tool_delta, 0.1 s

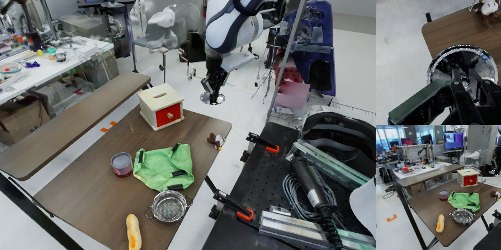R 101 481 744, 1 100 -1, -71 1 -70, 17. Camera 630, 0 65 76, 100 0 0

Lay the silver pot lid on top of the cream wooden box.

R424546485499500501483
